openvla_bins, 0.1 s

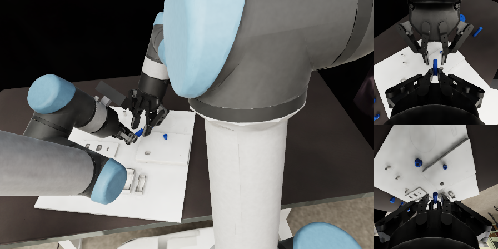R -126 6 823, -31 87 39, 75 48 -46, 36. L -153 30 802, 36 31 88, 75 48 -47, 13. Camera 708, -2 -68 -74

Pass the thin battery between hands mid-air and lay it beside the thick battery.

128 128 128 128 128 128 127 128 128 128 128 128 128 0
